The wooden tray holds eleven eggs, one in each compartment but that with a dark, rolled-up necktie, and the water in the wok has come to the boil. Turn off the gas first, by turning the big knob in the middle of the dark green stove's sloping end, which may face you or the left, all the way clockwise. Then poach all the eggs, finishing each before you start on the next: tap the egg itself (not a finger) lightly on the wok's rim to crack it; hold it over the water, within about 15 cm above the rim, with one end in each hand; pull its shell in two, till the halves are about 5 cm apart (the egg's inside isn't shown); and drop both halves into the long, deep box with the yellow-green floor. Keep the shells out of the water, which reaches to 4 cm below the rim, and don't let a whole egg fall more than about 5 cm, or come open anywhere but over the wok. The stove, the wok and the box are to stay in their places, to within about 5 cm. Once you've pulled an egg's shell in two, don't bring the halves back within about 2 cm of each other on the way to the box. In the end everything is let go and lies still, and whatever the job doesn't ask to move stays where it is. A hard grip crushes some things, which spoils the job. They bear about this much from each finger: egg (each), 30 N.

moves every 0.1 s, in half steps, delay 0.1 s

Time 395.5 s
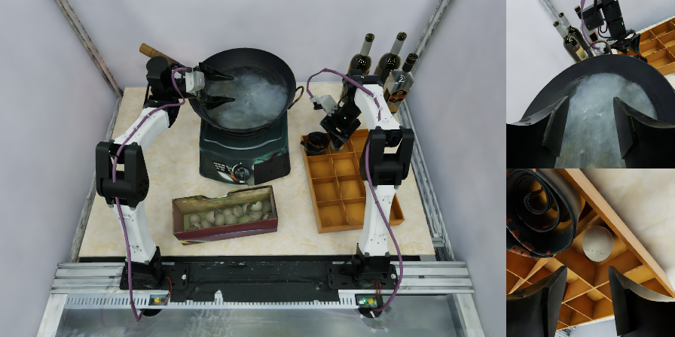C561 R567728397476597504563513577051 L482670410600498506506546411058

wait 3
R503506505500504498500
R507514509498510498500
R507528509498512498500
R506538511498512498500
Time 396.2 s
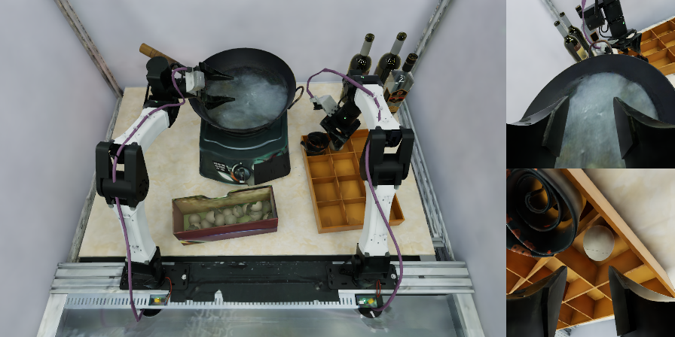C561 R567728396476597503563513577051 L482670410600498507507546412058

R509544509500510498500
R507540507498508498500
R506542503498508498500
R506540503498508498500
